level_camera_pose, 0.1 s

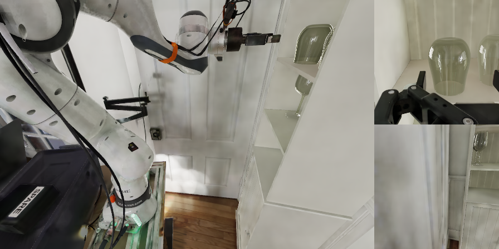R 301 25 584, 98 -3 -21, -21 2 -98, 88. Camera 355, -2 53 85, 100 4 0
R575506396598497479479502402088

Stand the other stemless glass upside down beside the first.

R571505393597500477477500403088
